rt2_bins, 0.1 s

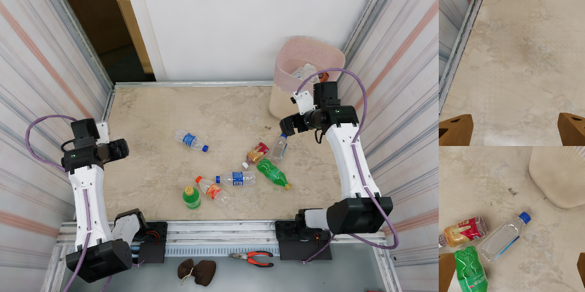R 329 -275 264, 54 13 -83, 36 -93 9, 92. L 231 377 238, 54 17 -83, 30 -95 0, 63. Camera -166 0 962, 49 0 -87, -1 -100 -1

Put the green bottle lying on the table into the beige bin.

0 116 131 115 128 132 135 0 128 128 128 128 128 128 79
